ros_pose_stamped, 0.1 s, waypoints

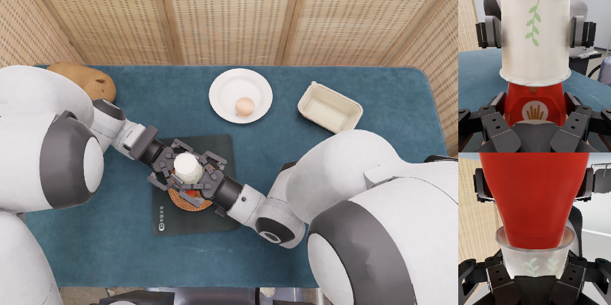R 398 120 161, 44 88 16, -90 44 0, 57. L 392 108 80, -44 -87 -20, -89 45 0, 73. Camera 172 -10 876, 35 2 -94, 7 -100 0
right_pose: {position: {x: 0.3975, y: 0.1198, z: 0.1613}, orientation: {x: -0.342, y: 0.551, z: 0.402, w: 0.647}}
right_gripper: {position: 0.0572}
left_pose: {position: {x: 0.3918, y: 0.1082, z: 0.0797}, orientation: {x: 0.406, y: -0.661, z: 0.332, w: 0.536}}
left_gripper: {position: 0.0726}

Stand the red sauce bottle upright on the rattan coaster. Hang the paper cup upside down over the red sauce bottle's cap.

right_pose: {position: {x: 0.3985, y: 0.1207, z: 0.1529}, orientation: {x: -0.341, y: 0.552, z: 0.402, w: 0.646}}
right_gripper: {position: 0.0580}
left_pose: {position: {x: 0.3916, y: 0.1088, z: 0.0801}, orientation: {x: 0.406, y: -0.661, z: 0.333, w: 0.537}}
left_gripper: {position: 0.0330}
